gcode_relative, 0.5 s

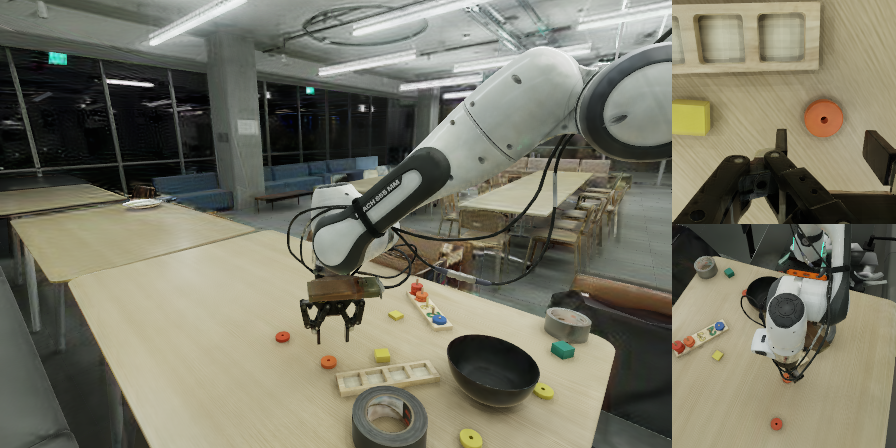R 649 114 69, 0 1 -100, 60 80 1, 56. Camera 189 554 508, 69 -68 -26, -71 -71 -1

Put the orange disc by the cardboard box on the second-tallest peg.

G91 G1 X0.1 Y0.0 Z-18.8 A0.3 B0.2 C-0.2 S55.9
